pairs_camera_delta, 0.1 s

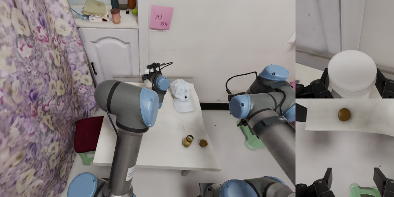R 448 104 762, 0 63 77, -16 -76 63, 65. L 9 -176 1092, -25 -31 92, 96 -21 19, 68. Camera 896, 0 -64 -77

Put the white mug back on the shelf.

R: rotation rx=+0.0 ry=+0.0 rz=-0.1 grip=+1 | L: position x=-23 y=-53 z=-31 rotation rx=+0.4 ry=+2.9 rz=+3.5 grip=-40
